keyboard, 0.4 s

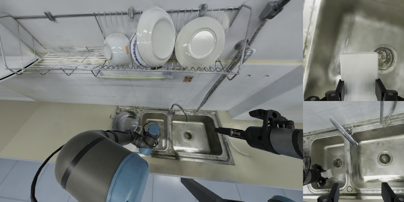R 328 459 100, -21 91 36, 95 27 -13, 65. L -5 903 142, 0 100 -1, -22 1 97, 47. Camera 941, -4 85 53, 100 4 0

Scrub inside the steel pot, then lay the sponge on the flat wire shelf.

R> a89 f67 w10 k3 e2 j10 x13 L> a86 r63 w11 q16 x21
